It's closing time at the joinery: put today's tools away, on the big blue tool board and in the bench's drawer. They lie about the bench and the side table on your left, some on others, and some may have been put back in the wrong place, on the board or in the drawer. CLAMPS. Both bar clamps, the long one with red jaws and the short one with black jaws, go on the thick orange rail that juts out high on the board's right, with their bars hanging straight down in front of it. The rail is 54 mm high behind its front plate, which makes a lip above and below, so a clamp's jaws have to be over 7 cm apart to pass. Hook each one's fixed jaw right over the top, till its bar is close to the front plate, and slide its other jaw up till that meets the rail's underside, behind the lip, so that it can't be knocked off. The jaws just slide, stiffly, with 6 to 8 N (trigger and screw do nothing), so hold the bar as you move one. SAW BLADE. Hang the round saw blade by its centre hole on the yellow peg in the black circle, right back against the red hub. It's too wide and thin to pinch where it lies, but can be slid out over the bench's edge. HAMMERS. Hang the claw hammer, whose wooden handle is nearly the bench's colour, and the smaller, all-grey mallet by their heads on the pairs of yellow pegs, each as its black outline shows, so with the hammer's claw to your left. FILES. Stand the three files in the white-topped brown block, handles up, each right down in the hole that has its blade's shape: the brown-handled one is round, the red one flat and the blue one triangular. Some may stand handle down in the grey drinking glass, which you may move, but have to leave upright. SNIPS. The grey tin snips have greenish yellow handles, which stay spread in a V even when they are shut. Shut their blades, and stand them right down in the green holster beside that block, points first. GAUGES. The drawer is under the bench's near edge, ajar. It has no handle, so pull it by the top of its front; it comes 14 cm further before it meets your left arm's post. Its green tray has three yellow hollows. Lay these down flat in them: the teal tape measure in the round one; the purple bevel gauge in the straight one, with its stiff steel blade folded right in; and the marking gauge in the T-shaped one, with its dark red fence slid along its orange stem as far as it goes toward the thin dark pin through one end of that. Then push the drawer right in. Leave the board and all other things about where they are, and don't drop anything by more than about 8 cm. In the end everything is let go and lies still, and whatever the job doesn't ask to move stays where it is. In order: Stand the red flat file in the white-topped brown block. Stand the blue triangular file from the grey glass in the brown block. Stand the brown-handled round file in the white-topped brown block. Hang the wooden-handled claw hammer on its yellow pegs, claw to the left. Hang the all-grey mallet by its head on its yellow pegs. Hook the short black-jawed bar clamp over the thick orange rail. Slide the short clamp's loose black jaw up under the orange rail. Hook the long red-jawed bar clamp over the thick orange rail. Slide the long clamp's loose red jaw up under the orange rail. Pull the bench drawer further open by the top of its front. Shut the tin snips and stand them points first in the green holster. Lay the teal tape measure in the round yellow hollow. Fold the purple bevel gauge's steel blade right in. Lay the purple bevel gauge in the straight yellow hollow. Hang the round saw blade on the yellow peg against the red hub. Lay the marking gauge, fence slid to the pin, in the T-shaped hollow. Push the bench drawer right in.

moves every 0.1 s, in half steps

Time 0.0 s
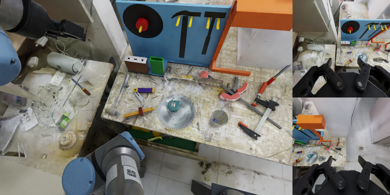C566 R634582292514588546597498475088 L433583338509588546598501479088

R498520513492492494500
R495542526484484488500
R489582553468468476492
R487606569457458469492
R483626582449448461487
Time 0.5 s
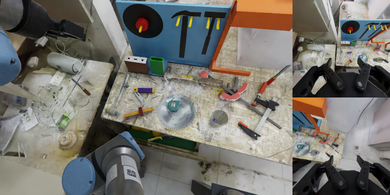C566 R632597302520593531598480498080 L433583338509588546598501479088

R485628582449448461494
R484628584449448461489
R486626584449450461494
R486628584449448461489
R486628584449448461494
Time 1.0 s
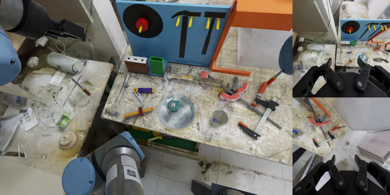C566 R629626321542591505578461548066 L433583338509588546598501479088

R484626584449448463489
R484626586449450461494
R486626586449450461488
R486626586449448461494
R484624586449448461488
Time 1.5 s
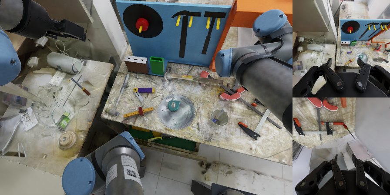C566 R626655340569572493538471588051 L433583338509588546598501479088

R483624589449448461494
R486612579454454466491
R488598571458460471500
R490570551470472478495
R493550538478480484500
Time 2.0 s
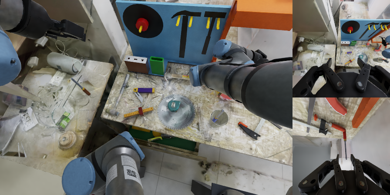C566 R623677356585552498504498600041 L433583338509588546598501479088

R496524516491490492500
R498510507497496497500
hold
hold
hold
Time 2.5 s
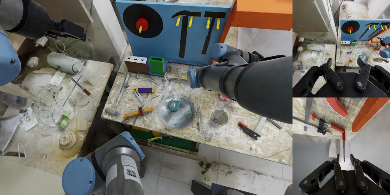C566 R623679357587550499501500600041 L433583338509588546598501479088

hold
R513506500500490506500
R527514500500480513500
R547524496497472518500
R555526496498468520500
R555530496496474516500
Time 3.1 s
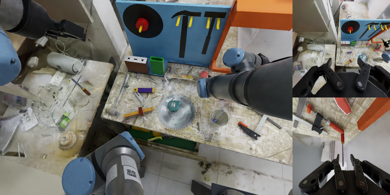C566 R631683358580559514483500599041 L433583338509588546598501479088

R548530498497482511500
R536528502497494505500
R530524503
R525520505
R522518504
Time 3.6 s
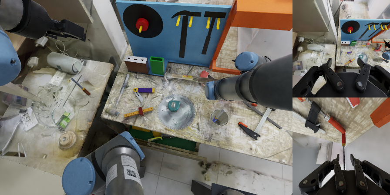C566 R638688358577562517478500598041 L433583338509588546598501479088

R513512502
R506504500
hold
hold
R502500499500500500460
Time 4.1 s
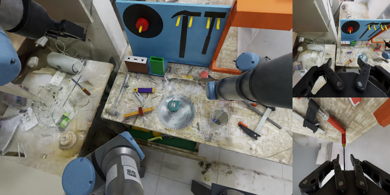C566 R639689358577562517478500598040 L433583338509588546598501479088

R502500499500500500460
R502500499500500500461
R500500500500500500476
R499476496500500500490
R498454492500500500495
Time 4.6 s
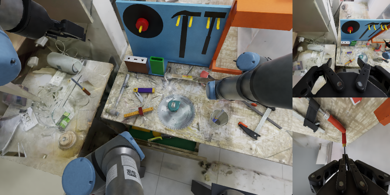C566 R639687358577562517478501598005 L433583338509588546598501479088

R469422480499500511495
R439410472498500520495
R391436470495502539495
R365474474492504548495
R344500474488504558495
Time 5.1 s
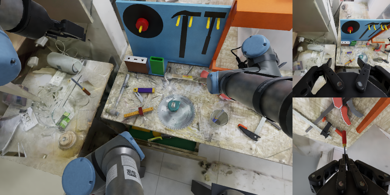C566 R619675352559580512480500598005 L433583338509588546598501479088

R344496476490504555495
R344496476490504555495 L505520503507512502500
R343496478490504555495 L512540505512524505500
R344498480490504557495 L522576510524548510492
R342500483490504557495 L529598514531560514492
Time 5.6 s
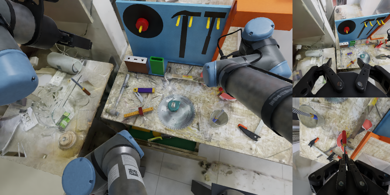C566 R583675346518598503483500599005 L436592339516584552592507461083

R343500487490504557495 L532614515538570516487
R343500491488504558495 L534614515536570516494
R342502495488504558495 L533614513536570516488
R342506495488504558495 L534614515536570514494
R342508502489504560495 L533614513538570514489
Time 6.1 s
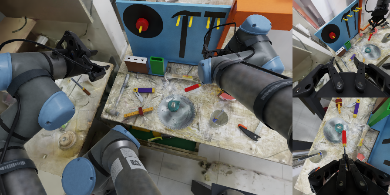C566 R547676344471596494486502599005 L444618342538570560555534424067

R343508505489504560495 L534614515536572514495
R342510510487504560495 L533616513536572516489
R343510512486504558495 L533616513536572516494
R345512513487504560495 L534618511538570514489
R345512513489504560495 L535616512536570514495
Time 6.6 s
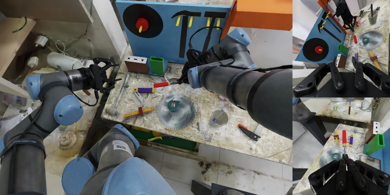C566 R511678347430570487487505599005 L452645345562560550503561421053

R361510510489504553495 L533608511533564513490
R378508510491502547495 L530598510531560512495
R414506507493502533495 L521570506523544508494
R439506504495502525495 L514550506516532506500
R471502502497502509495 L505522503507514504500
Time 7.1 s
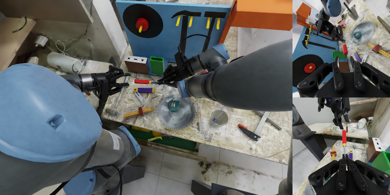C566 R489679349412545486488507599005 L457663347574557535472574439044

R485502500 L502510501503506503500
hold
hold
hold
hold
L515514500501502498500
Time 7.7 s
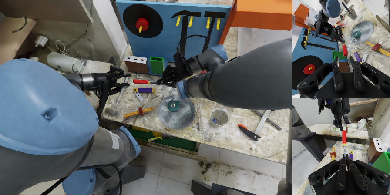C566 R488680349412545486488508599005 L457664347574558535470574440044

L529528498502502493500
L542532500500502494500
L542524502
L539518503
L534516502
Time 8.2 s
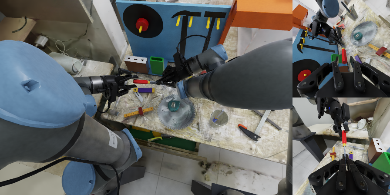C566 R488680349412545486488508599005 L465669347576556534471575441044

L521510502500500500460
L511504501500500500460
L500500500500500500460
L500500500500500500476
L500500500500500500481
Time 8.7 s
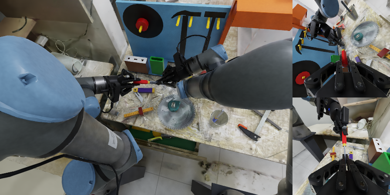C566 R488680349412545486488508599005 L467670347576556534471575441019

L500500500500500500481
L500500500500500500481
hold
R500500500500500500535
R500500500500500500535
R500500500500500500535
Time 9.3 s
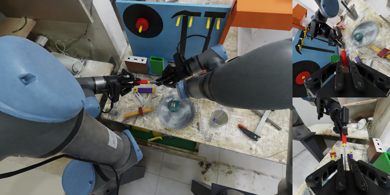C566 R488680349412545486488508599023 L467670347576556534471575441019

R500500500500500500523
R500500500500500500511
hold
hold
R518496503 L487494500
R533494505 L474488497
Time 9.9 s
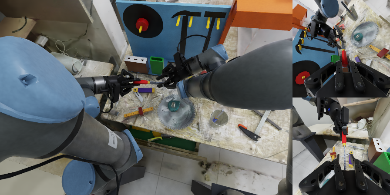C566 R490679349412545486488508599040 L466670347576556534471575441019

R557490508 L462478507502502508490
R566488510 L460472514502504514490
R559488509 L471456548505512538490
R542492508 L483444574508518560490
R520496504 L493432596510524576490
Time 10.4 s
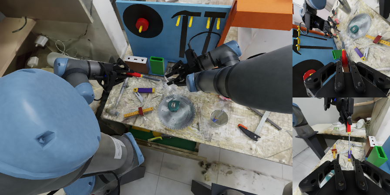C566 R501677350412545486488508599040 L460661356561573530447566447019

R509498502 L493432596510524576490
L494430598510524576490
L494432598511524578490
L494430598511524578490
L494432598509524579490
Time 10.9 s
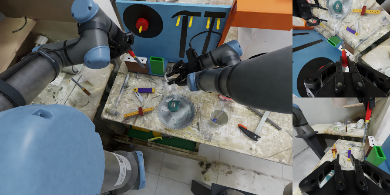C566 R502677350412545486488508599040 L458645379512595530409523465019

L493460596508518560490
L495488593505514544490
L494514571501506518490
L498518549500502508490
L498514521
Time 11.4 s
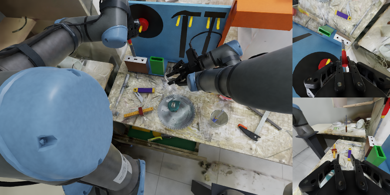C566 R502677350412545486488508599040 L457643395491594532404500473019

L499506511
hold
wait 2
L500512500
L499524498
L499530496
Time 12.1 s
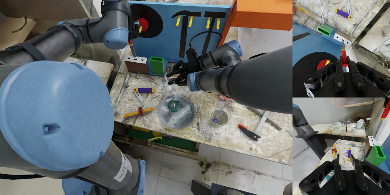C566 R502677350412545486488508599040 L457646396491594533404500472019

L499526496
L499522498
L499520498
L500518500
L500518500
